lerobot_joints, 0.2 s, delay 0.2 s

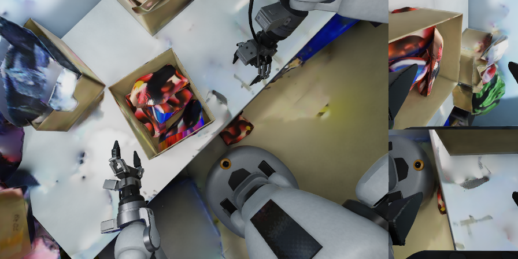R joints -100 -34 55 96 62 -20 -65, 426 -259 297, -5 44 -90, 97 -20 -15, 98. L joints 55 -46 -28 -128 -143 -12 -60, 519 190 315, 80 -37 -47, 48 -6 87, 98. Camera 372 -6 926, 5 -1 -100, -69 -72 -3
{"right_j1.pos": -99.7, "right_j2.pos": -33.7, "right_j3.pos": 54.8, "right_j4.pos": 95.8, "right_j5.pos": 62.2, "right_j6.pos": -19.8, "right_j7.pos": -65.1, "right_grip.pos": 99, "left_j1.pos": 54.6, "left_j2.pos": -46.0, "left_j3.pos": -27.7, "left_j4.pos": -128.3, "left_j5.pos": -142.6, "left_j6.pos": -11.6, "left_j7.pos": -59.8, "left_grip.pos": 99}

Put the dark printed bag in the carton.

{"right_j1.pos": -99.7, "right_j2.pos": -33.7, "right_j3.pos": 54.8, "right_j4.pos": 95.8, "right_j5.pos": 62.2, "right_j6.pos": -19.8, "right_j7.pos": -65.1, "right_grip.pos": 99, "left_j1.pos": 55.2, "left_j2.pos": -45.7, "left_j3.pos": -28.5, "left_j4.pos": -128.3, "left_j5.pos": -143.2, "left_j6.pos": -11.0, "left_j7.pos": -59.7, "left_grip.pos": 100}
